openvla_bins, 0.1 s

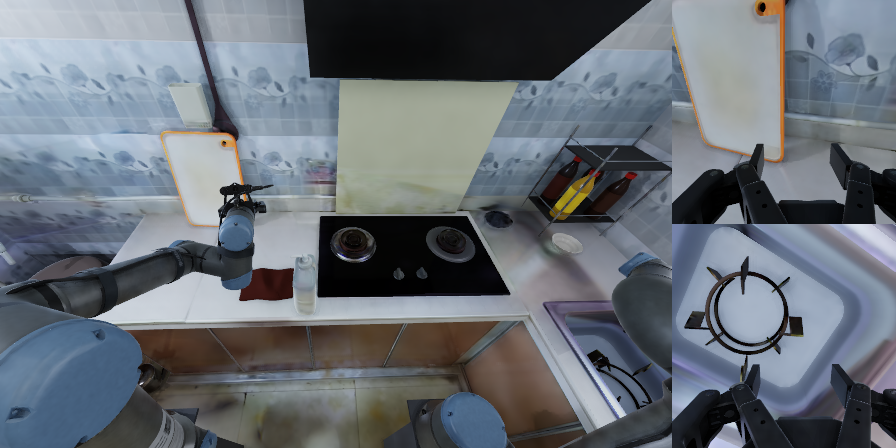R 950 363 792, -2 70 71, -54 -61 58, 71. L -314 -68 874, -27 -31 91, 96 -13 23, 65. Camera 1054, 2 -70 -71

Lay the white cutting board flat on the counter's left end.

128 128 128 128 128 128 207 125 112 146 125 106 112 189
